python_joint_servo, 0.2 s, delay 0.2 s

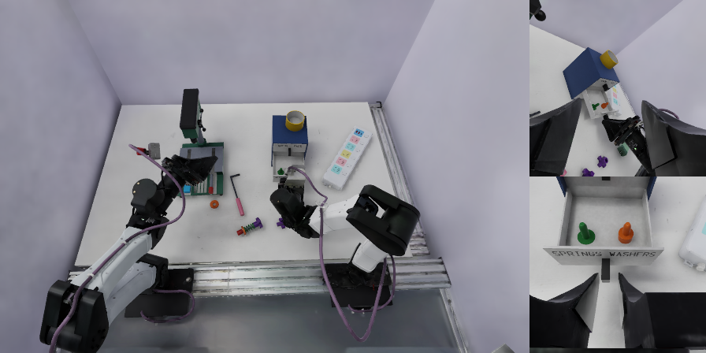R joints 54 92 27 31 53 26, 294 -114 74, 94 -6 -32, -6 -100 3, 24. L joints -17 49 17 40 16 -51, 283 144 265, 83 -53 14, -44 -49 75, 76. Camera -184 -2 954, 51 -2 -86, -3 -100 1
right.servo_j([0.950, 1.599, 0.472, 0.541, 0.930, 0.456])
right.gripper.move(0.024)
left.servo_j([-0.289, 0.856, 0.301, 0.692, 0.280, -0.899])
left.gripper.move(0.076)

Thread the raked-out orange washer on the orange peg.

right.servo_j([0.947, 1.598, 0.475, 0.563, 0.927, 0.457])
left.servo_j([-0.042, 0.685, 0.303, 0.475, 0.346, -0.904])
